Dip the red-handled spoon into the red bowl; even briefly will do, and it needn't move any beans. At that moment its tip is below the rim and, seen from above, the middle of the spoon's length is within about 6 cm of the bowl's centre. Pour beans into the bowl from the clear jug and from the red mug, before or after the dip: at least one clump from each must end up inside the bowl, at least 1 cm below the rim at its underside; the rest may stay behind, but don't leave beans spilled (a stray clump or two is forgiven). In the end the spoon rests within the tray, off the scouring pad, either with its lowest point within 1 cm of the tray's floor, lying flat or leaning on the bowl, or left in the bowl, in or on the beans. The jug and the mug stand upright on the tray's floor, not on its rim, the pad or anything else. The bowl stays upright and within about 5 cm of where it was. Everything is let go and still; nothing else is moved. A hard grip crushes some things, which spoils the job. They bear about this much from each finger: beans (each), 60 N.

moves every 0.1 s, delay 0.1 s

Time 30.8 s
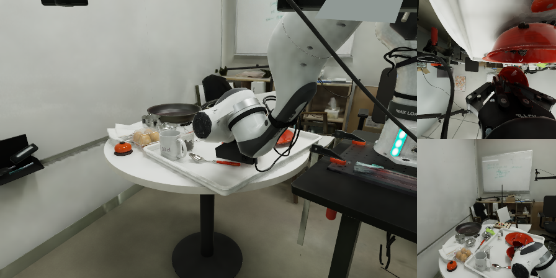C520 R547572473557529577419507558009e573472361

R502496500
R502498498
R503499498
R503500498
R503500499
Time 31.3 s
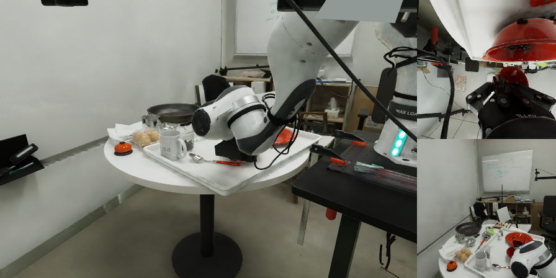C520 R547571473558530576419508558009e573471362

R502501500
hold
R500502501
R499502501
R499502500
R499502500
R500502501497500504491
R501503502494500508491
R503502504489500513491
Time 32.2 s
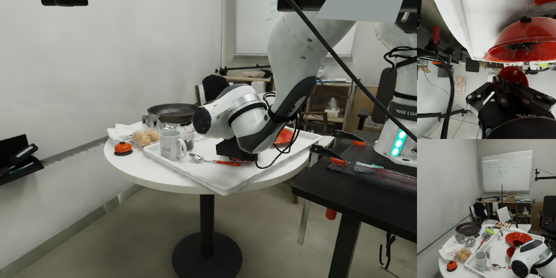C520 R547571474557532575419508558009e574468362

R506500504486500517491
R508497503482501520491
R510495501480502521491
R510494500478502522491
R509493499478502523491
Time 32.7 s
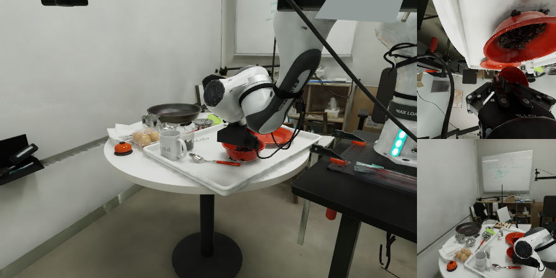C520 R548571477547555569417501556009e576455368

R505495502477502523491
R501496504477502523491
R494499509477502524491
R488500514478502524491
R483501518478502524491
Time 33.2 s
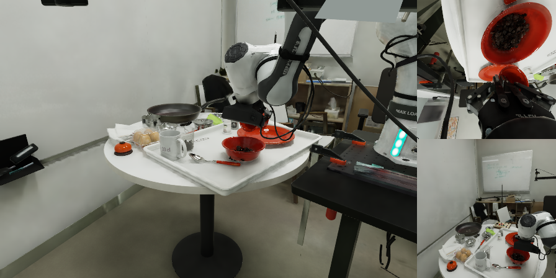C520 R548570483528582550418493557009e579435388

R480502520478502524491
R477503520478501524491
R475502522479501524491
R474500522480501523491
R478497517486501518491
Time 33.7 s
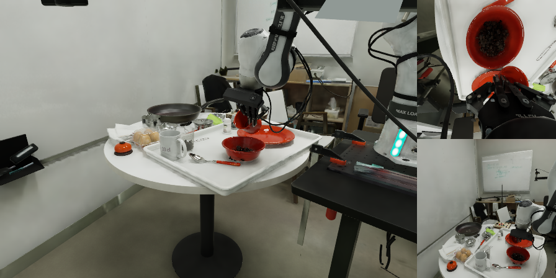C520 R543573490507596528421488560009e582424414

R480497517488501516491
R485500509491500511491
R486506508490500512491
R490509507492500509491
R489512511489501511491
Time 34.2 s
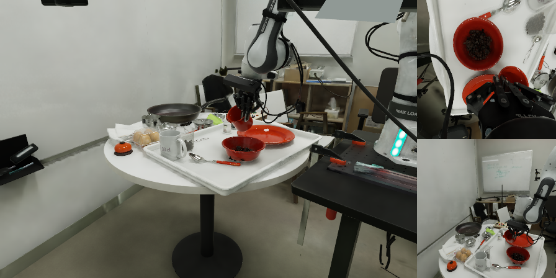C520 R537570497489598515424482562009e592420435

R492512509491501508491
R489514512488501512491
R486517514484501514491
R482520516481501517491
R479524520478501519491
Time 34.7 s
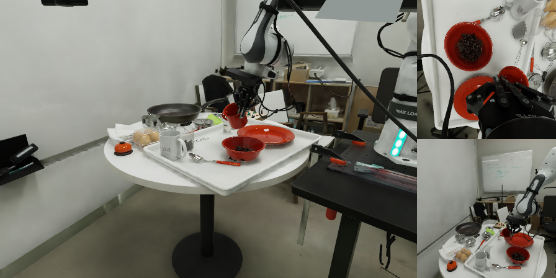C520 R533568504473596504427477564009e601422450

R476527520477501520491
R472529517476501520491
R469533513477501520491
R467535510478501519491
R471532501482501514491
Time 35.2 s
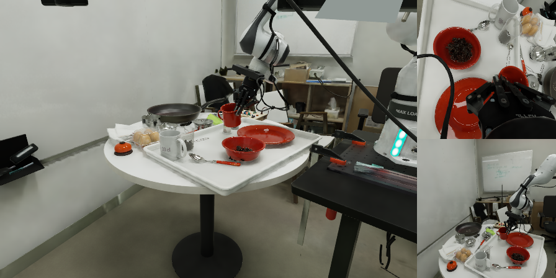C520 R529570517452586483431475568009e612430468

R474535496485502511491
R476535491488502509491
R478535488489502508491
R481532486489502506491
R484530486490502505491
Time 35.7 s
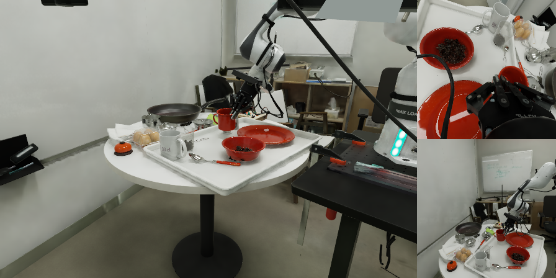C520 R526576520446581478433474569009e614438476

R486528486491502504491
R487528485492502503491
R488528483492502503491
R489529483492502503491
R490528482492502503491
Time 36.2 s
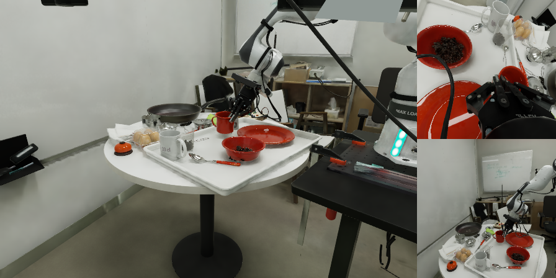C520 R525579521444580476433474570009e614442478

R490525483492502502491
R490523483492502502491
R490521483492502502491
R491520482492502502491
R491520481492502502491
